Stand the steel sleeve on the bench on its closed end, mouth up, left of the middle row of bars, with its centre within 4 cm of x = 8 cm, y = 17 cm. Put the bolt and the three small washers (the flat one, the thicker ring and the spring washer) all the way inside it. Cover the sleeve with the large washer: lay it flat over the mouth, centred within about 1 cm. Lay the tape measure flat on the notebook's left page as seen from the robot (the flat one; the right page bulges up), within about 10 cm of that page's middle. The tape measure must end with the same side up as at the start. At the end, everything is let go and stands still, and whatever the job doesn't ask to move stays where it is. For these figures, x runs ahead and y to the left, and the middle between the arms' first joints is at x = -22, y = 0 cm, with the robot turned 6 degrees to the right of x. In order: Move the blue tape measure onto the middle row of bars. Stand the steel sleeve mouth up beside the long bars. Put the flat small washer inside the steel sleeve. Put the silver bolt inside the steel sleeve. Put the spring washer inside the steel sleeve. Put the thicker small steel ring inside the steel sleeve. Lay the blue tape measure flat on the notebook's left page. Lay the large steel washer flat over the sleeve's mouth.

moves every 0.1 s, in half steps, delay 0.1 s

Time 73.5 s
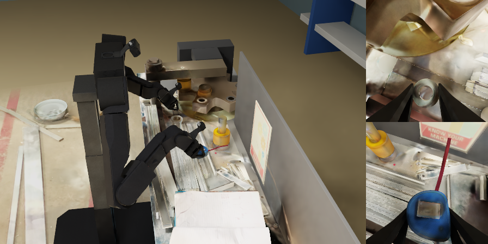C534 R513774598559574533549500413053e443759520 L485800728550581530550501414036e401750750

R507478436500520502490 L513446470501514494490
R512474421498524500490 L514442458499516492490
R506480446498514500490 L512452473501512492490
R502484448500512500490 L510454473501512494490
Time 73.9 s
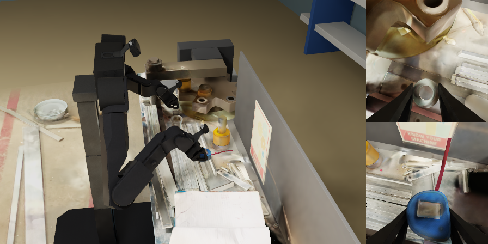C534 R516770587563574525537500407053e441755517 L486793722553580526543500410036e404750751

R503484436500518500490 L509450467501514496490
R508480416496522501490 L512442457499516494490
R504484446498514502490 L512452473501512492490
R506486444498514500490 L508458471501512494490
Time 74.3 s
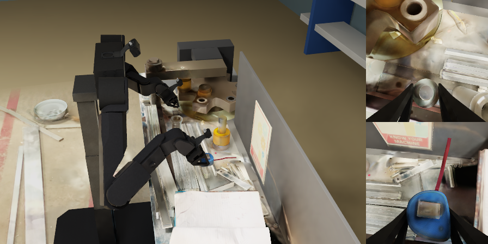C534 R518766576565574517525501403053e438751512 L486787715555581521536500407036e409749752

R504490434500516500490 L505458464501514496490
R507490414496520501490 L511452453499516494490
R505494436496514501490 L509460469499510492490
R507500438498514502490 L508474461497512493490
